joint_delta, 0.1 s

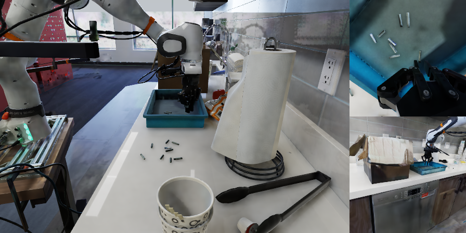R joints -7 33 -5 -96 4 129 44, 666 -129 39, -1 0 -100, 84 54 -1, 21. Camera 383 -968 380, 23 89 -39, 97 -25 0

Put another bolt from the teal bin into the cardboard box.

R507509500480500532509499
